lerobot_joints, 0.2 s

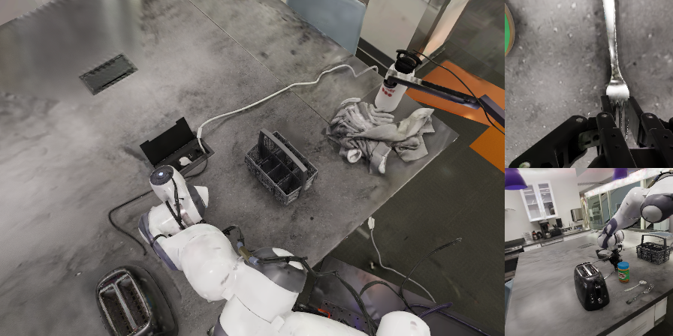R joints 9 57 -33 -86 30 126 74, 639 -206 19, -13 0 -99, 95 -30 -13, 21. Camera 274 85 1219, 20 -42 -89, -91 -42 -1
{"j1.pos": 9.0, "j2.pos": 57.0, "j3.pos": -33.0, "j4.pos": -85.6, "j5.pos": 29.7, "j6.pos": 126.0, "j7.pos": 73.9, "grip.pos": 23}

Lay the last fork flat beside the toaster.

{"j1.pos": 9.0, "j2.pos": 57.0, "j3.pos": -33.0, "j4.pos": -85.6, "j5.pos": 29.7, "j6.pos": 126.0, "j7.pos": 73.9, "grip.pos": 46}
